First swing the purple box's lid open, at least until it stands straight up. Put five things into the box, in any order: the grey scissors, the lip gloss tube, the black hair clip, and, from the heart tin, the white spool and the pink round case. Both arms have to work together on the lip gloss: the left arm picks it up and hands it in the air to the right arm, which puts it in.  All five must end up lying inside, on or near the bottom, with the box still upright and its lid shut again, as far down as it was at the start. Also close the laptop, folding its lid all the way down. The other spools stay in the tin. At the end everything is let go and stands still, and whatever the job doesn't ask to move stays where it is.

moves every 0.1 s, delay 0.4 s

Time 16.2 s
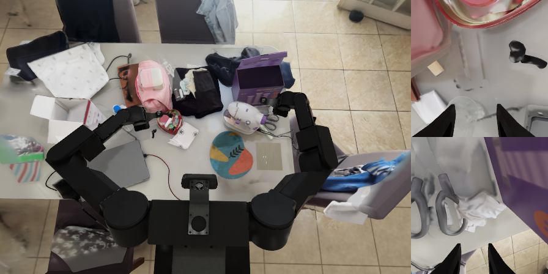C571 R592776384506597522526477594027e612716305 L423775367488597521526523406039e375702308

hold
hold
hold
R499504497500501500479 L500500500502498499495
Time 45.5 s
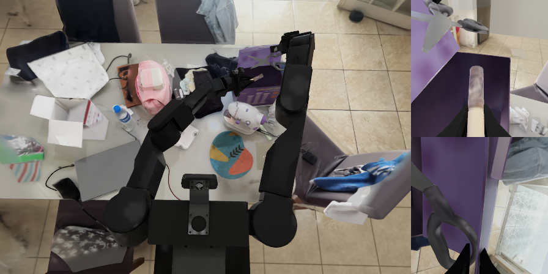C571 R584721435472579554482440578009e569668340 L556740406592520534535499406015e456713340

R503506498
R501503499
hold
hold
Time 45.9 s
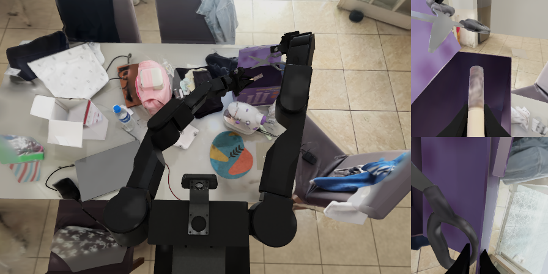C571 R584721435472579554482440578009e569668340 L556740406592521534535500406015e456712340

hold
hold
R499500499 L499498499
R499500497 L497496498
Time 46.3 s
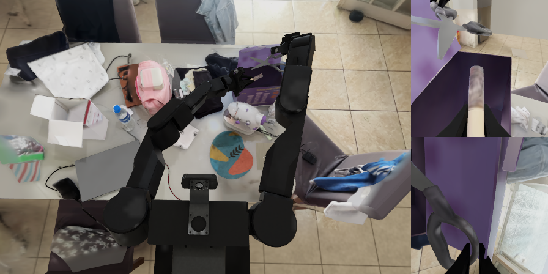C571 R585722434472580554482441579009e569669340 L556740406592521534535500406015e456712340

R500500494 L487493494
R499498491 L479492491
R500490488500497503492 L470494486
R494483493501497502492 L468498483
R487485498502497502492 L473497482
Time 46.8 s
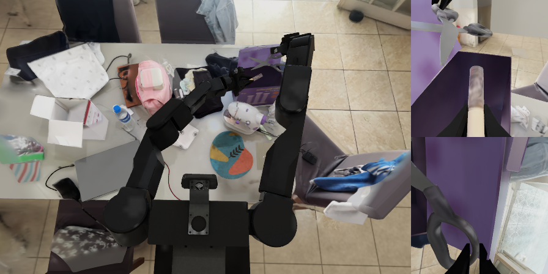C571 R585724434475581553482442580009e571669339 L555739406591522534535501406015e454713340

R488488496502497502492 L474495481500502497500
R500488494 L474493479500502497500
R504487493 L472495481
R500487495 L471498478500504498500
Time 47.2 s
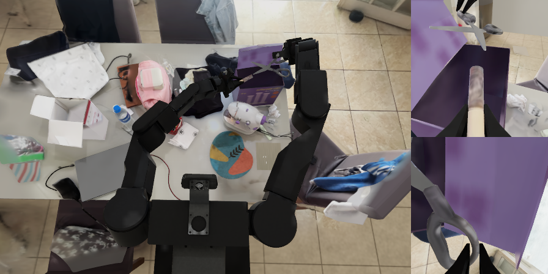C571 R587726430475582551482444581009e584667334 L542739403591523535536501407015e439717339

R494488496501499501492 L474497474500507497500
R494489497 L474497474500507497500
R494490499502501500492 L474499474500507498500
R495492499503502499492 L475499471500508498500e473509483
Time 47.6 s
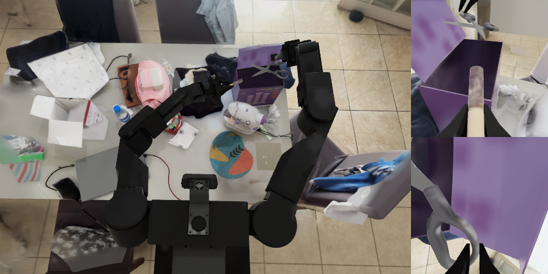C571 R586727428476582551481444581009e589667332 L531737397592521533534500406015e425720335

R494494498503501499492 L475499470500508497500e474509482
R494495498 L486499482500505497500
R493496498501500500492 L486502481500505498500
R495499499501501499492 L485501474500507497500
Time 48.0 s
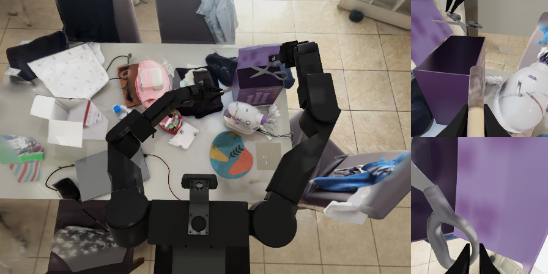C571 R585727427479583551481445582009e591667330 L520737387595520523523500403015e414721331

R492501498501501499492 L480504467500508498500
R494503498 L481509470500507499500
R494502497 L488506473500506498500
R498499498501500500492 L494505476500505498500
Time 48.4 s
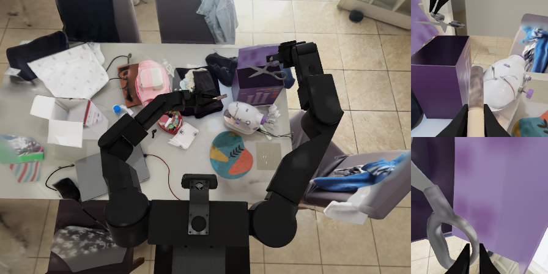C571 R584726427483583553481444581009e593667329 L513737378598517514514500401015e406722326

R498497499 L495506480500505499500
R498497499 L495506484500504500500
R499498499 L496504490
R500498498 L497504489500502499500
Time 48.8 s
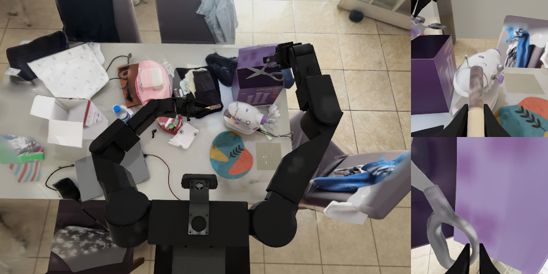C571 R582728427486583553481445581009e593668329 L506739368599515505505500400015e399723321

R499498498 L498505489
R500497499 L498505490500502500500
L497504490
L497503491500502499500
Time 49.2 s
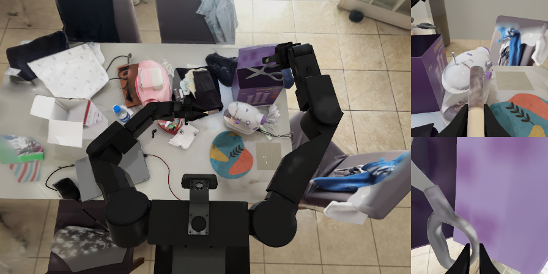C571 R581728427486583554480445581009e593668329 L504740364599514501501500400015e397723319

L497504491
L499504495
L500502497
L500501498
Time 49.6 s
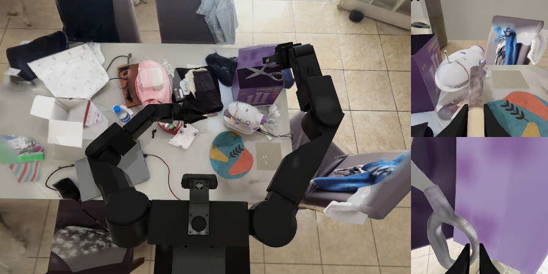C571 R581728426485583554481444581009e594669329 L503741361599514499499500400015e396724318

L500501498
L500501498
L500502498
hold
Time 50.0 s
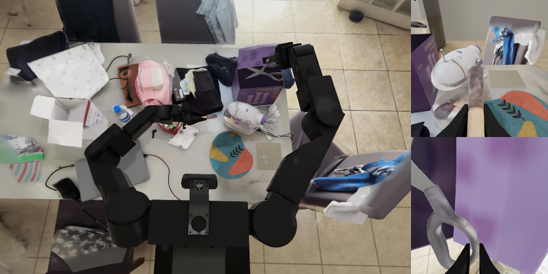C571 R581728426485583554481444581009e594669329 L503741359599513498498500400015e395724317

hold
hold
hold
hold
hold
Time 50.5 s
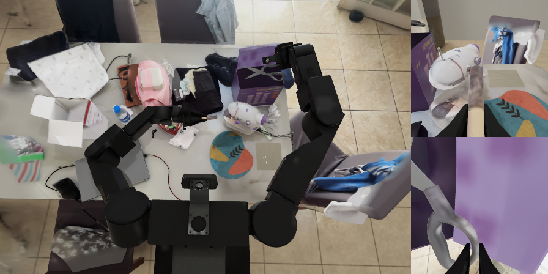C571 R581728426485583554481444581009e594669329 L503742359599513497497499400015e395724317

R500504501501501500492
R499508501502502499492
R496517500502502499492
R495525498502501499492
R495528497500501498492
R496527495498502497492
